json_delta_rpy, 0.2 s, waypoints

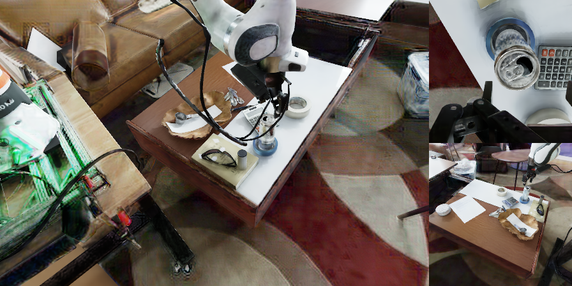R 599 -258 192, 3 -2 -100, 25 97 -2, 78. Camera 153 -603 725, 33 53 -78, 77 -63 -11

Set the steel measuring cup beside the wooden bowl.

{"arm": {"position": {"x": -51.8, "y": 73.1, "z": 17.7}, "rotation": {"roll": 1.4, "pitch": 1.5, "yaw": -0.5}}}
